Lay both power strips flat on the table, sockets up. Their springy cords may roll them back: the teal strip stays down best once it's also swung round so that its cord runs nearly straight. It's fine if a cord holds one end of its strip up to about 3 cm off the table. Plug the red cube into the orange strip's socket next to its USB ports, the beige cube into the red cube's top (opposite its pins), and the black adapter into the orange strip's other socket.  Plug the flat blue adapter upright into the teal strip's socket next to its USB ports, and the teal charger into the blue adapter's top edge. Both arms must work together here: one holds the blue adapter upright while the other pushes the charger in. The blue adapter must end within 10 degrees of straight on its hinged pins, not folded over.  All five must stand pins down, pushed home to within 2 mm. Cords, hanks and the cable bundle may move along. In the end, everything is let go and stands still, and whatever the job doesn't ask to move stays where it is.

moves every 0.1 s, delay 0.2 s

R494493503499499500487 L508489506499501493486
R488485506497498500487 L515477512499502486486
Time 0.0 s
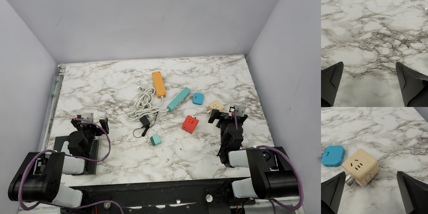C563 R570705351518514597598505481090 L414711345505515599600498496090

R488482507497498500490 L517472514499502485490
R477475516497497500500 L523460521501503481500
R471479519494496500500 L527461521499504478500
R472488517492497500500 L524471517498504480500
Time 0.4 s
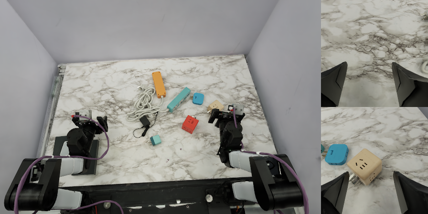C563 R567702351516516597599504484078 L416707347506515599599489496076

R470490516491497500500 L525471516498504479500
R470491516490498500500 L525472515497504479500
R469490518491497500500 L525470516498504480500
R465491520491497501500 L526464518500504479500
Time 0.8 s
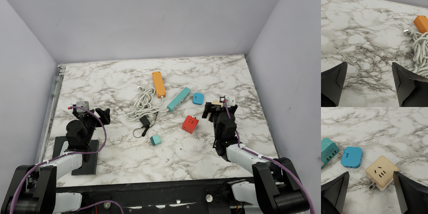C563 R557699356510523597599502490078 L422700352510516598596472495076

R464498520489497500500 L526463518501503478500
R464501518488497500500 L525465517500503479500
R462499519488496500500 L526466518500504478500
R463498519488496500500 L526470518500504478500
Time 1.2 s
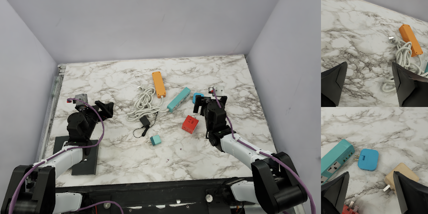C563 R545696362504531595600500496078 L428694357515515598589455494076

R464499518489497500500 L524474517499504479500
R462502518489496500500 L526479517499504479500
R461504517489496500500 L526479518499504478500
R463503517489496500500 L525478518500504479500
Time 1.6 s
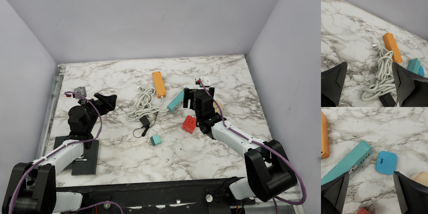C563 R533696368498541591600499502078 L434688362519512597579439492076

R461503518489496500500 L526477519501504478500
R459504517489495501500 L526475520502504477500
R460505516489495501500 L526474519503504478500
R458508515489494501500 L527475520503504478500
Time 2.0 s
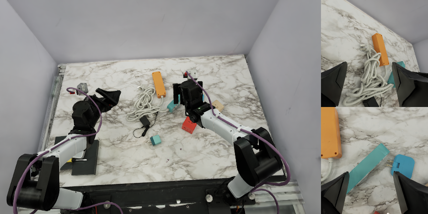C563 R522698374495550586600497507078 L440688366523513596566426494076

R457510515488494501500 L527474520504504477500
R460509513489494501500 L525474520505503478500
R459512513489494501500 L526477520505503477500
R461515510489494501500 L527478520505503476500
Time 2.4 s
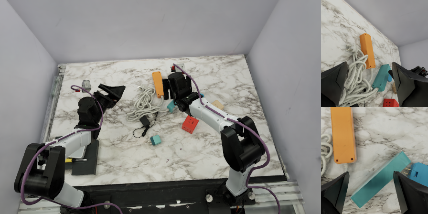C563 R510701380491558581599497513078 L446688371527511596551414496076

R466513509491495501500 L524477519505503478500
R471516506492495502500 L524478519505503477500
R477515502493496502500 L522478519505502478500
R480512503495497502500 L522478519506502478500
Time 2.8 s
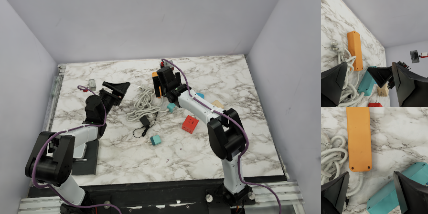C563 R500706384488565575598497519078 L453689375530507595534406497076

R484506503497498502500 L517479514506502484500
R486500501499499502500 L514478512506502485500
R488495500 L511476511506501487500
R489492501501500503500 L511477512507501487500
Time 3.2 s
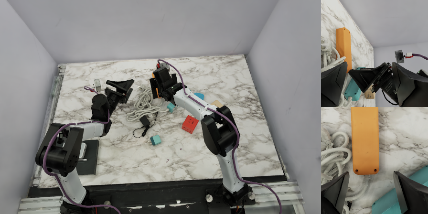C563 R497712384487570570598497521078 L459690379532504595518402497076

R490492502501500503500 L512481511506501489500
R491492503501500503500 L512483510505501489500
R492493502 L511483510505500490500
R495498501 L510481511505500490500
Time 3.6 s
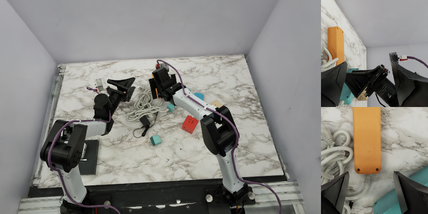C563 R496711384486570570598498521078 L461690382533500594509400497076

R497502499 L508481509506500492500
R500503499 L505481508506499494500
L503481506506499495500
L502481506506499496500
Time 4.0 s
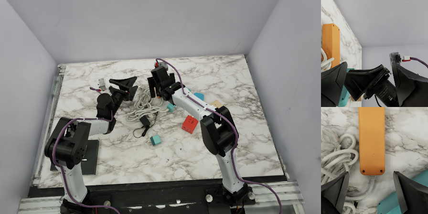C563 R494710385485569571598500521078 L463690383534498594503400497076

L502482505506499497500
L502483505506499497500
L502485505505499498500
L502490503503499498500
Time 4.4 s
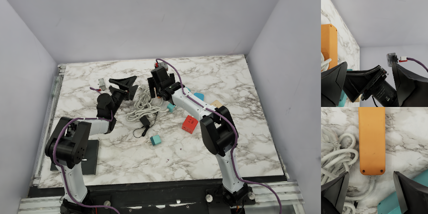C563 R494711384485569570598500521078 L464688384534496594501400496076

L501496501
hold
L499503500
L499503500
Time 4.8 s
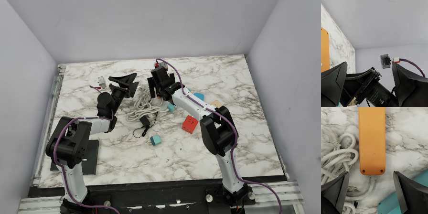C563 R494711384485569570598500521078 L464685385533491594499400491076

L500503500
L500502500
L499502500
L500502500
L500502500
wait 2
R500510504
R500518506
R500522507
R500528508
R500529507
